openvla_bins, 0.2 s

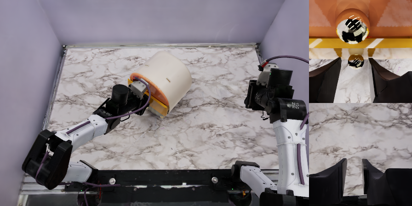R 364 -10 828, 4 -25 97, 100 6 -3, 26. L -47 -12 967, 60 -37 71, 75 57 -33, 46. Camera 965, 0 -49 -87

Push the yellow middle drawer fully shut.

128 128 128 128 128 128 74 129 127 129 128 128 128 132
